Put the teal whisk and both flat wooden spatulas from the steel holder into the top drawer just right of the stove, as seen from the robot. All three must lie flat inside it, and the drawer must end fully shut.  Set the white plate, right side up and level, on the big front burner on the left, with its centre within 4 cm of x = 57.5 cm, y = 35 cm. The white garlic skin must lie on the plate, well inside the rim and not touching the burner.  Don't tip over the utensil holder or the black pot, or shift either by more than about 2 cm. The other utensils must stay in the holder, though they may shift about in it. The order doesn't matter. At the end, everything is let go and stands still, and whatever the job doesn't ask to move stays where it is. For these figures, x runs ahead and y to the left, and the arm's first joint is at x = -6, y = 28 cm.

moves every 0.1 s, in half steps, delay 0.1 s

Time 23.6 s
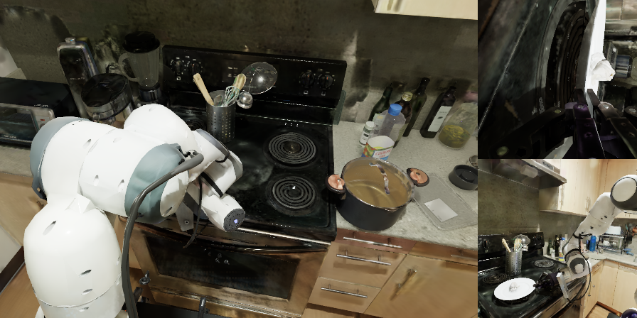C544 R452702430450540577478408534012e454579321

R500502496498500499515
R500502496498502499505
R500502496
R509500484
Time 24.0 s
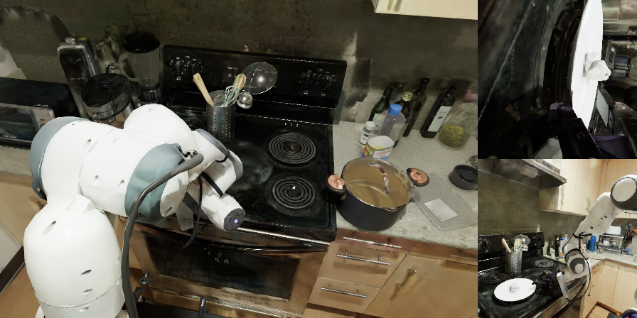C544 R452702431450540577478408533032e454579321

R515500472
R529494452
R542486436
R549460431
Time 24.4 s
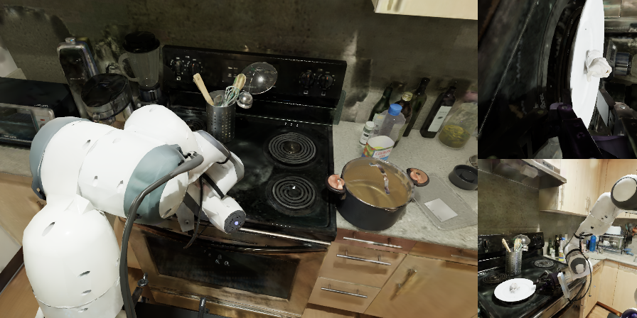C544 R454702429451540577479408534032e454578319

R551440432
R556430430
R562428429
R584446416497502505500
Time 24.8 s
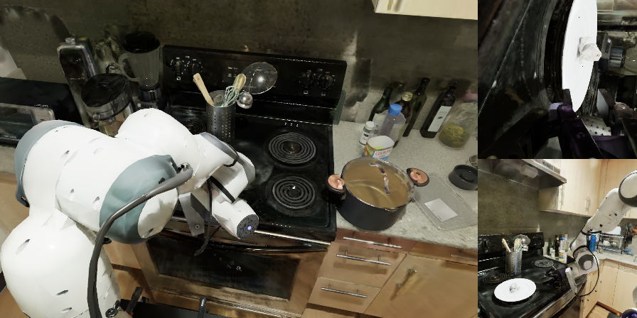C544 R464694421452539578477408532032e452575311

R603466406498506508500
R624490394498508508500
R634506391498510508500
R641514392499510511500
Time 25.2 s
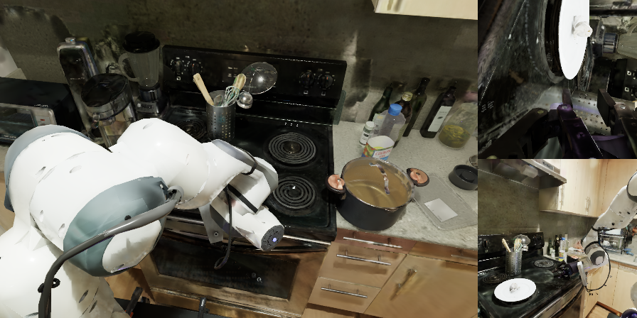C544 R480689411455538581479407531032e452574305

R641520397499510511500
R644526403500508509500
R648530408500506509500
R651534411498506508500
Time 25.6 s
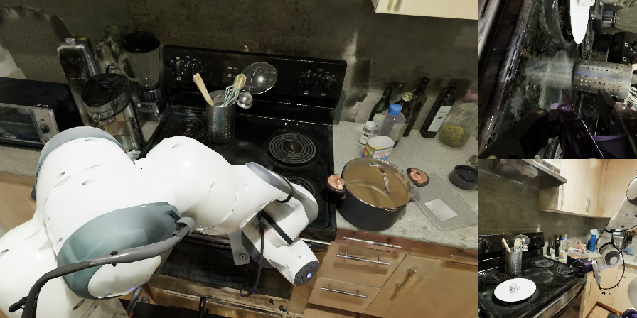C544 R505688394462534586485406530032e460575302

R653540410498506508500
R656548414498508508500
R657554417498508508500
R657564421499510506500
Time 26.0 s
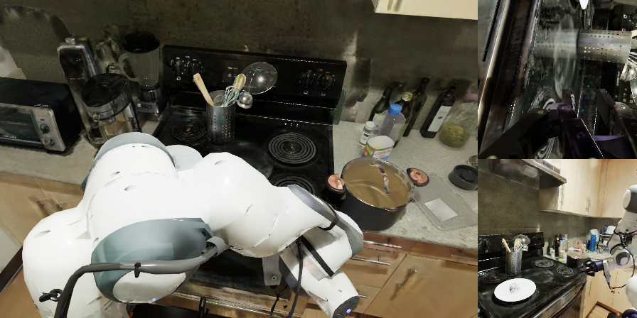C544 R525689383468531589489405529032e470579303

R657572424499512506500
R658584431499514506500
R660590437499518506500
R663596447502522505500
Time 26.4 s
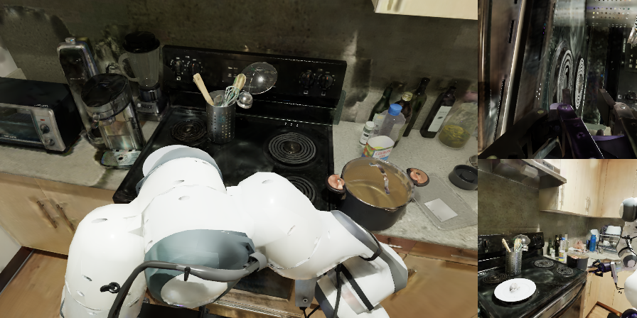C544 R551697371478530593493405529032e485589305

R662602454502524505500
R660610462502528505500
R659616468502528505500
R650622475502530505500
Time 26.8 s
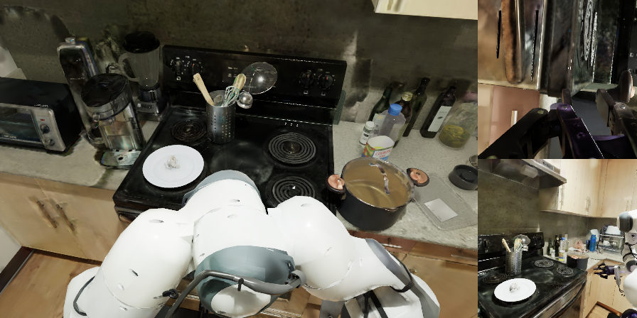C544 R572706365492528596497404528032e497599306

R645626481500530504500
R629622488497530505500
R617616493497528505500
R598600496497524505500
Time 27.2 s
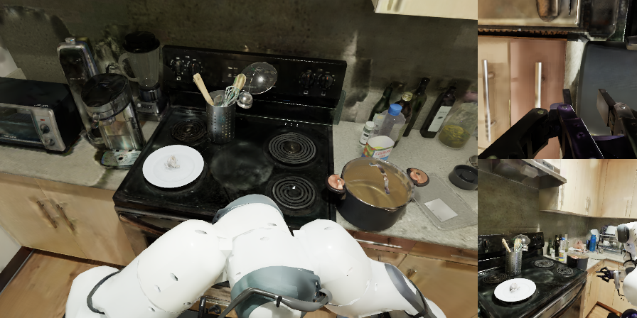C544 R594722362510526596501403526032e507614307

R582588497497520505500
R562572495496514507500
R549560495496512507500
R532546495496508507500
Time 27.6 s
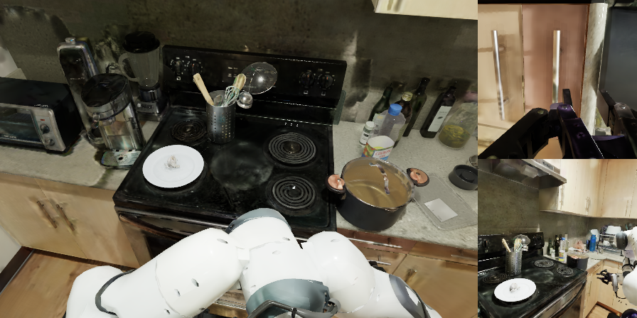C544 R603729362518525595502403525032e511623307

R521536495496504507500
R512532495496502507500
R508530493496502507500
R506532494496502507500
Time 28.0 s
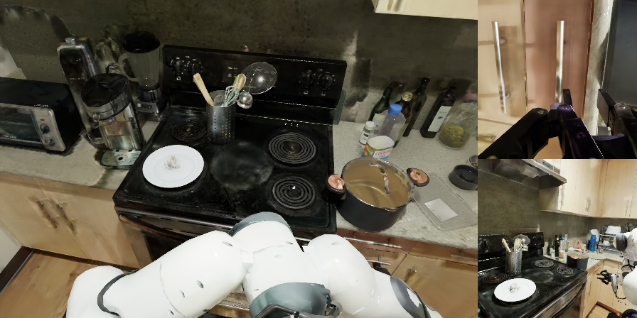C544 R605730362519525595502403525032e512625307

R504532493496502507500
R503528495496502507500
R500520496
R499510497
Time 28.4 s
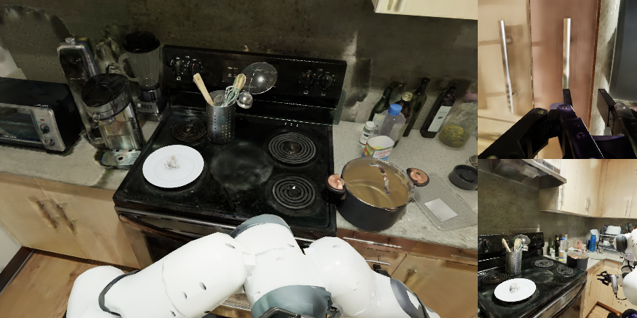C544 R606733361520527594505404526032e513626307

hold
hold
R497498501
R496498500
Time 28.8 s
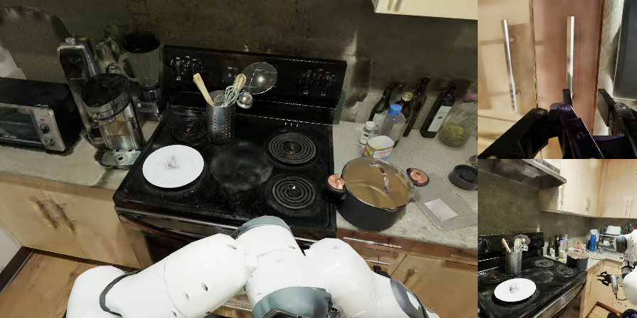C544 R607734361520527594506404526032e513627307

R496498500
R496498500
R496498500
hold
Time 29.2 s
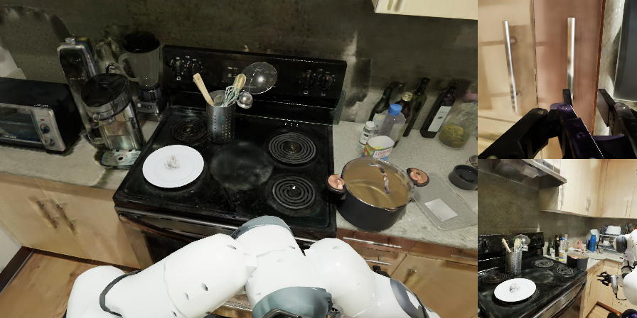C544 R606734361519527594506404527032e513627307

hold
hold
hold
hold
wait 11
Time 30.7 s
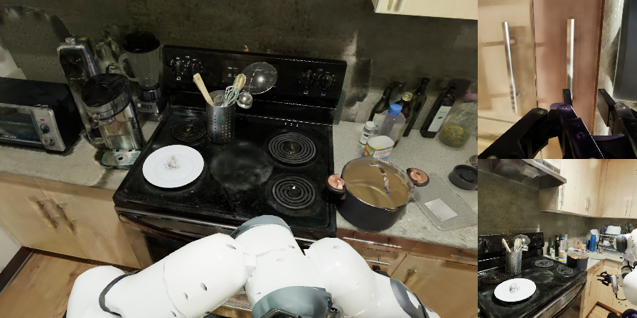C544 R606734361519528594506404527032e513627307

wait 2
R505504512
R511508522
R522514548
R532522570
R548532597501498498500
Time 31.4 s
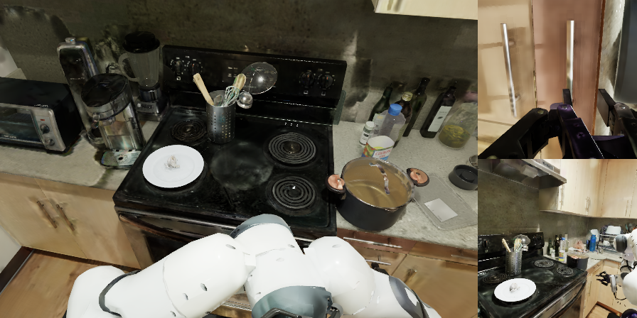C544 R606734365519528594506404527032e513628308

R559544618
R561554622
R559558618
R551554603
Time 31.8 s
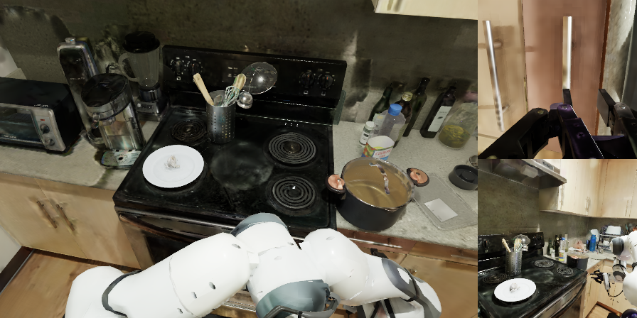C544 R610736379518529594505404528032e513633312

R546548587
R538540564
R533532548
R526526532
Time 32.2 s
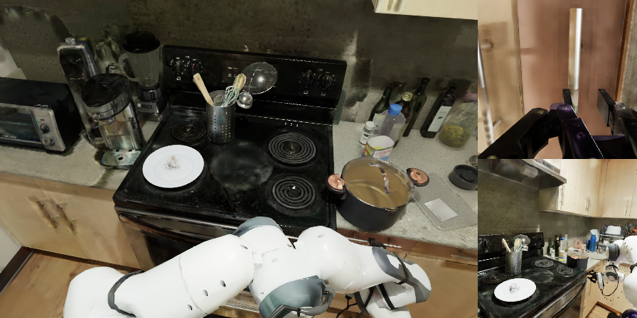C544 R614741391517529594505404529032e514642316

R523520521
R518518517
R515516515
R513516514504502500469
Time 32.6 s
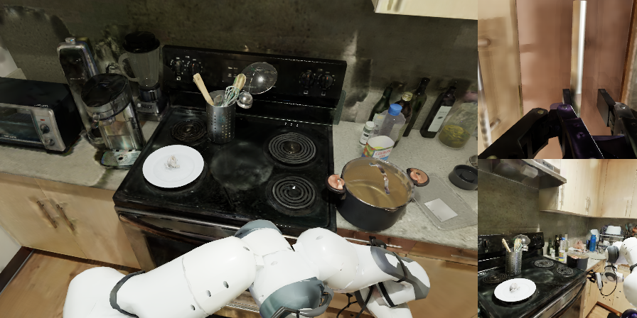C544 R616742392517529594505404529032e514646317

R511516513504502500469
R509516512503500499473
R508506511503498499483
R508500511501498498488
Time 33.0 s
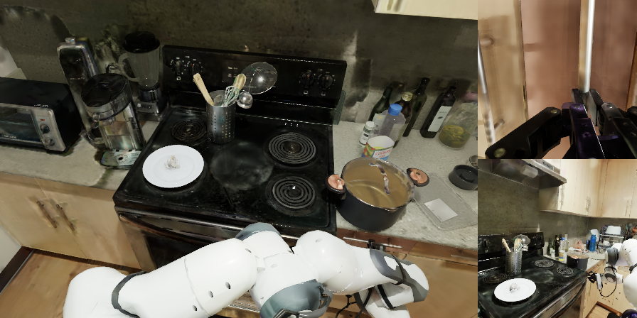C544 R616744393518528594506404527012e514648317

R508500511500500500488
R508500511500500500488
R508500511
R508500511
R508500511
R506500501
R503500490
R499500468
R495500443
R487500406
R481500371
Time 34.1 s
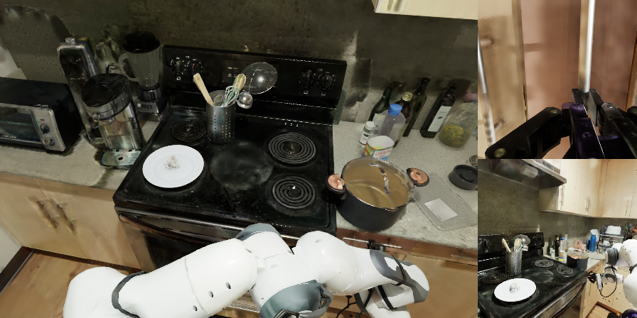C544 R616744392517527595506404527012e515648316

R473500335
R469500310
R466500295494504499490
R466500290494504499490
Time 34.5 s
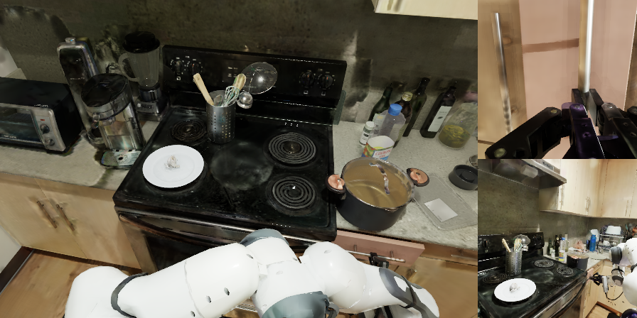C544 R612744374515524596506403524012e516644309

R468500291492506498490
R468498296492506498490
R471498302492508498490
R473498308492508498490
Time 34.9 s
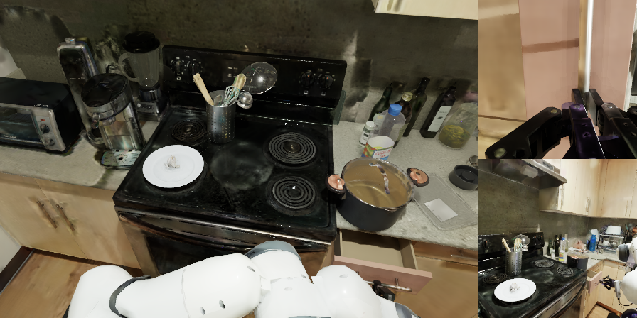C544 R608744352515524596506403524012e517640300

R477498321492508498490
R480498332492506498490
R484498350492506498490
R487498365492506498490
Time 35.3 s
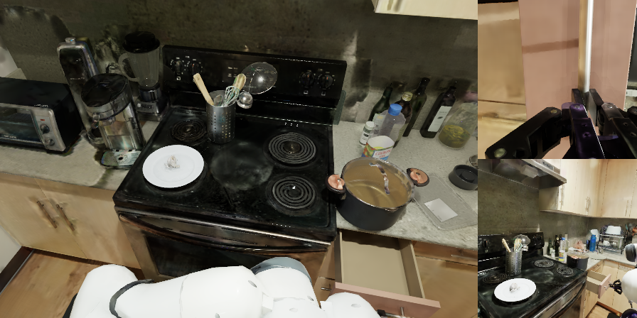C544 R603744331515524596506403524012e518638291

R490498388492506498490
R495498404492506498490
R499498422493506496490
R502498433493506496490
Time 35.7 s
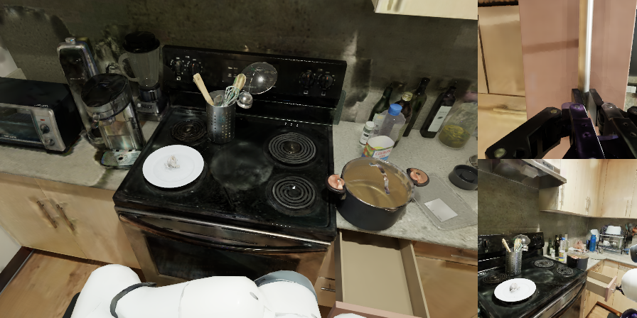C544 R601744318515525596506403524012e517638285

R504498447495506497490
R506498455495506497490
R508498461495506497490
R508498464495506497490
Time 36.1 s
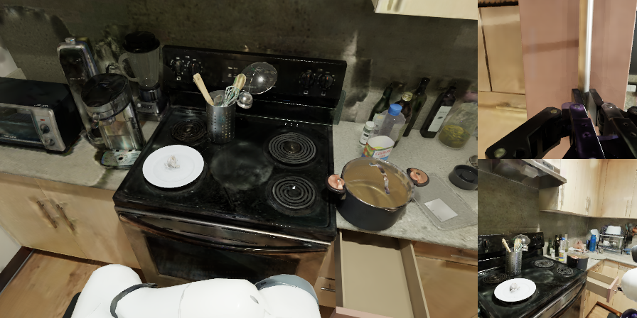C544 R600744315515525596506403524012e517638284

R508498464495506497490
R508498464495506497490
R508498464495506497490
R508498464495506497490
R508496464495506497528
R508496464495506497528
R508496464495506497528
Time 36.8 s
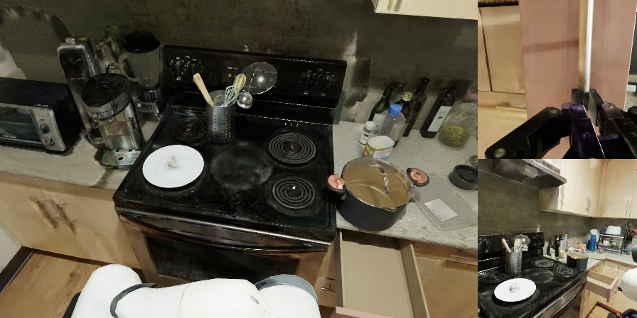C544 R601745314516527595506404526023e517638283

R502490476497504496517
R495486477499500497508
R490482476
R481470467
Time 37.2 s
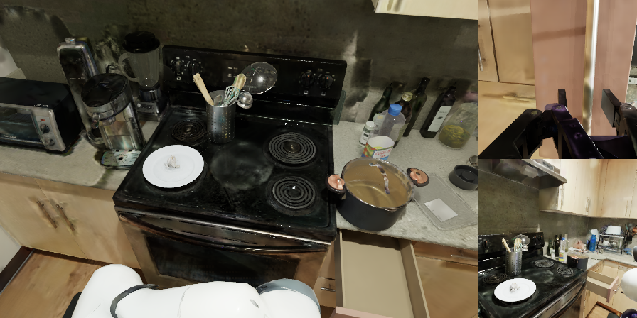C544 R602744308519528594507404527041e517637281

R472458460502494496500
R455434473504486493500
R440414488506480489500
R425390512507474483500
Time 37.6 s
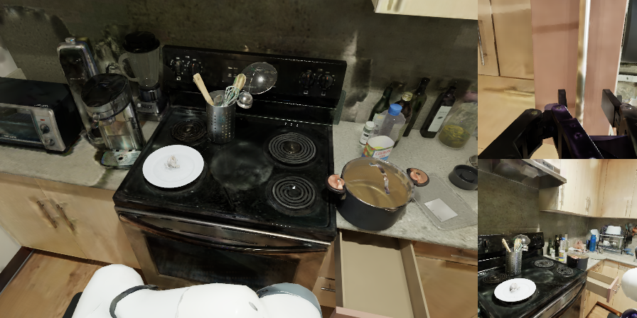C544 R601740302519528594504404527041e516635280

R413374530508470481500
R400370562508464477500
R392374585507460474500
R386388622506456469500
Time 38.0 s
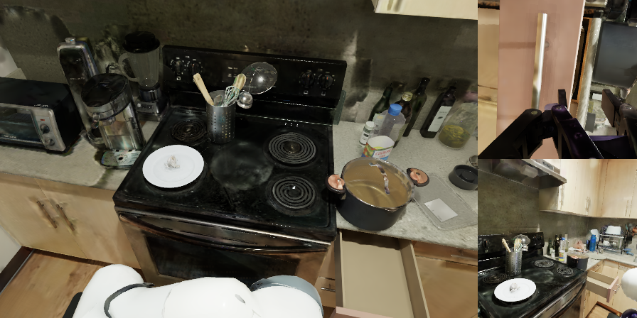C544 R594725305509523597491403524041e514626280

R383404648507452467500
R381414668506452464500
R381422672506450464500
R381424668506452464500
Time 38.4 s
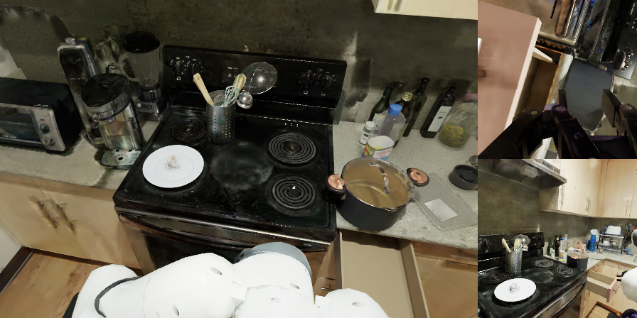C544 R583712325491521597470406517041e509614288

R383428660506452464500
R387430653504454463500
R389432649503454461500
R390434647503454461500
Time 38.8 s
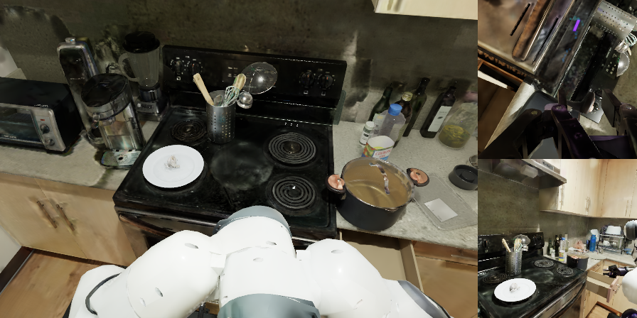C544 R570702350472520594452413504041e504606297

R390434647503454461500
R391436646503456461500
R392438644501456460500
R391440641501458460500
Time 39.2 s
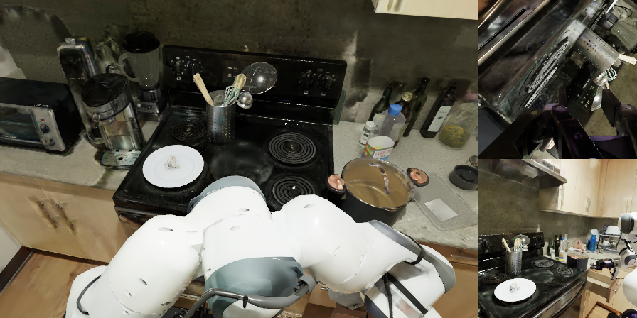C544 R556691378454525585435425488041e496598306

R390440639503458461500
R391440634504460459500
R391442630504462459500
R392442628505464457500
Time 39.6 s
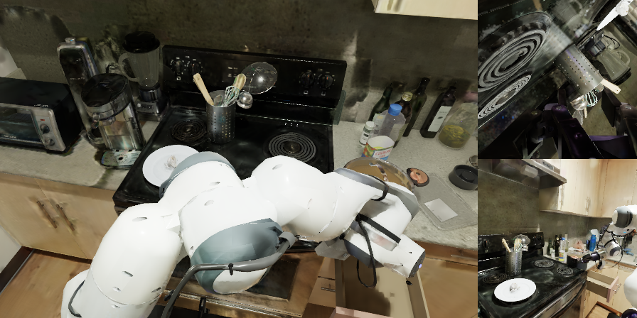C544 R542681401444532577426438473041e488593313

R392440628507466458500
R393440626507468458500
R393440626507468458500
R392442623510472457500
